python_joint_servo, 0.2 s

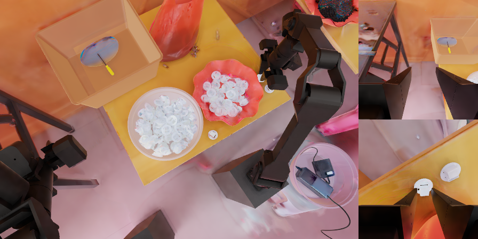R joints -43 121 89 -68 -10 77, 281 -452 19, 0 24 -97, -86 50 12, 24. L joints -1 71 74 -43 1 0, 357 221 276, 77 -3 -64, -3 -100 1, 40. Camera 131 -5 796, 22 -13 -97, -54 -84 -1
right.servo_j([-0.752, 2.116, 1.560, -1.179, -0.174, 1.342])
right.gripper.move(0.024)
left.servo_j([-0.018, 1.234, 1.293, -0.758, 0.014, 0.002])
left.gripper.move(0.040)

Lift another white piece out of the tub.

right.servo_j([-0.751, 2.103, 1.590, -1.221, -0.169, 1.341])
right.gripper.move(0.025)
left.gripper.move(0.041)
